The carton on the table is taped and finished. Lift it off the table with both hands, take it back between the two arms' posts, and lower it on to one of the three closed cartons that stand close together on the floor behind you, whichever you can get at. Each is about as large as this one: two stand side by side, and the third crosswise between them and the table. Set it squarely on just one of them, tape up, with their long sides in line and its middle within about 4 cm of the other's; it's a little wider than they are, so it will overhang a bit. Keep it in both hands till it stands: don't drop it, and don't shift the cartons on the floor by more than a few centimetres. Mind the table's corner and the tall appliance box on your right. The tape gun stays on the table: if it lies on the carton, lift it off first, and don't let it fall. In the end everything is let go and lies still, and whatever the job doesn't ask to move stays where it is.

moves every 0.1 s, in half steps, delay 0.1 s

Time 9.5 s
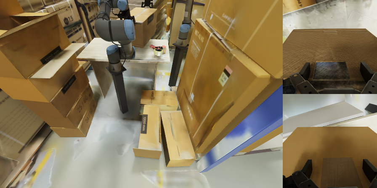C546 R522605718489595471593499464088 L472606589511595528407500535088

R573490440500492500500 L603488438503494500500
R569490436500492500500 L602488432501494502500
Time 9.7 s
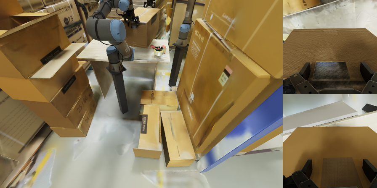C546 R527605714490595471594499466088 L480605585510595528406500534088

R564492425498492501500 L597490423502494499500
R562492419498492501500 L596490414502492499500
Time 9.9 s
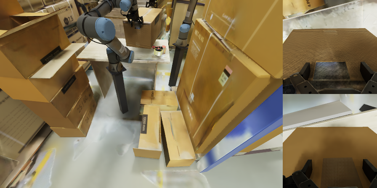C546 R535604707491595471595499468088 L491604576509595529405500532088

R556496406498492501500 L589492402502492499500
R551496397498492501500 L588492393500492500500
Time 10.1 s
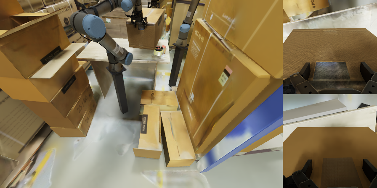C546 R540603699492595471596499471088 L499604567509595529404500529088

R543498385498492501500 L580494381500492500500
R537496380498492501500 L574496376502492499500
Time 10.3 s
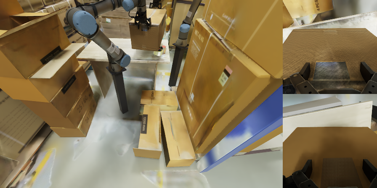C546 R544603689492595470596499473088 L507603556508595529404500527088

R525498374500492500500 L563498369502492499500
R520498370500492500500 L558498368502492499500
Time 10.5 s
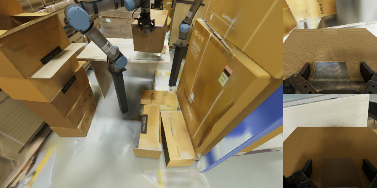C546 R547603678493595470597499476088 L513603544508595530403500525088

R511500367501494502500 L547498363500492500500
R507500362498494501500 L541498362501492502500
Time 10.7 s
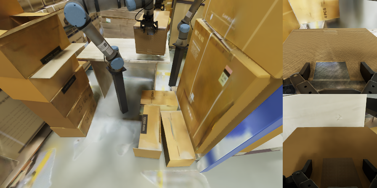C546 R548603669494595470597499477088 L516603535507595530403500523088

R498500359498494501500 L532500359501492502500
R495500359498492501500 L529500359502492499500
